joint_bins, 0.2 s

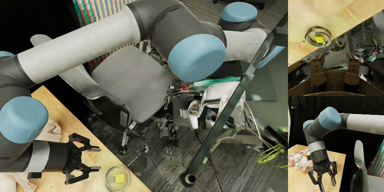R joints -147 -27 30 -54 -75 18, 472 549 94, -65 -12 -75, 17 -98 0, 45. Camera 320 628 689, 3 -46 -89, -100 -7 1

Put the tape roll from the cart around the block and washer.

127 130 121 133 127 127 136
